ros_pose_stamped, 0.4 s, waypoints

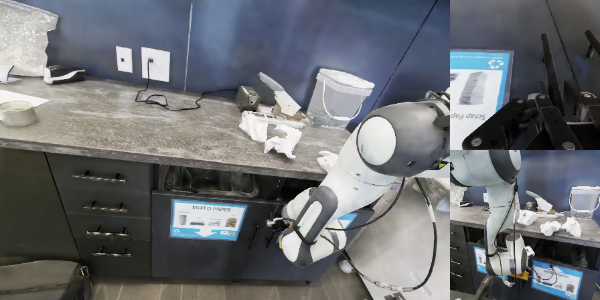R 596 -90 -300, 36 -5 -93, 10 99 -2, 25. Camera 121 341 391, 81 -25 -53, -18 -97 18
pose: {position: {x: 0.5957, y: -0.0901, z: -0.3002}, orientation: {x: 0.050, y: 0.981, z: -0.017, w: 0.185}}
gripper: {position: 0.0251}

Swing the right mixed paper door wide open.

pose: {position: {x: 0.5836, y: -0.0898, z: -0.3042}, orientation: {x: 0.041, y: 0.984, z: -0.010, w: 0.173}}
gripper: {position: 0.0000}
